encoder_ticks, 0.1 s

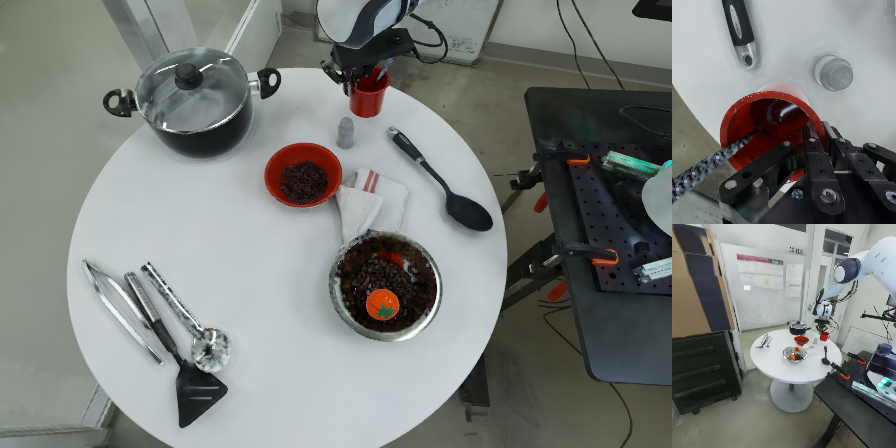R joints -4 51 -25 -99 30 142 23, 572 -301 111, -2 0 -100, 92 38 -2, 5. Camera 573 337 718, 2 -45 -89, -100 -5 0
2000,2623,1766,916,2393,3665,2304,5

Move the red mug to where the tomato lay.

1977,2677,1786,962,2412,3685,2304,0
